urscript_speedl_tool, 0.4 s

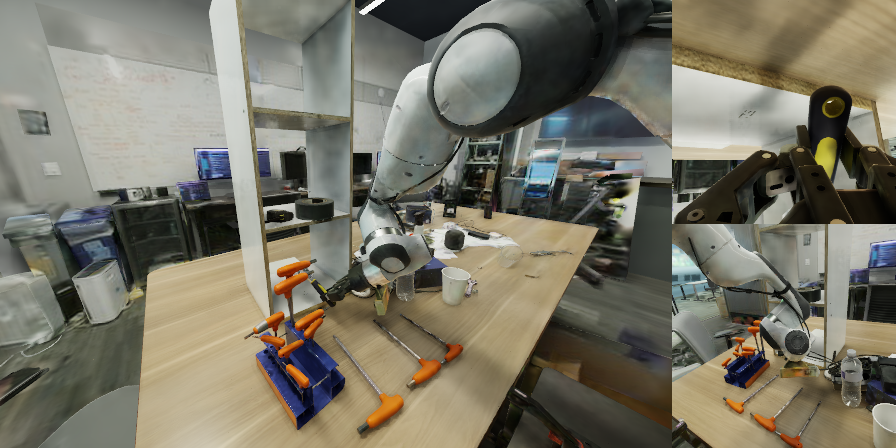R -35 422 626, -77 59 25, -34 -5 -94, 27. Camera 501, 0 28 96, 100 1 0

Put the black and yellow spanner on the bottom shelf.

speedl(in_tool([0.002, 0.001, -0.001, 0.00, 0.01, 0.00]), a=5)
rq_move(255)
